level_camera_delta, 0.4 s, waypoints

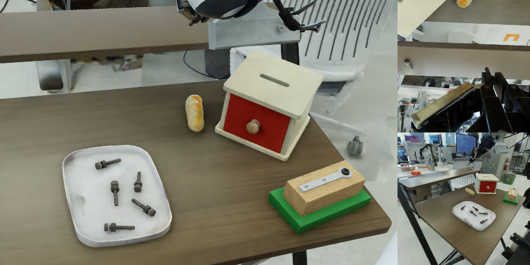R 70 458 864, -22 75 62, -93 3 -36, 13. Camera 690, 9 63 77, 99 -15 0

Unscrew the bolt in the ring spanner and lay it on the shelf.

R404528569525532508488
